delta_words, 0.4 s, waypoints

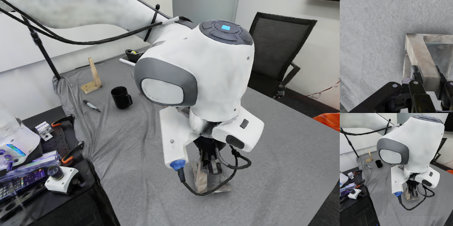R 68 419 247, 0 100 4, -9 -4 99, 19. Camera 611, -4 68 74, 100 6 0

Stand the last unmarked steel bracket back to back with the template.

R left 100 up 100 away 136 ccw 6 tipleft 1 close 19
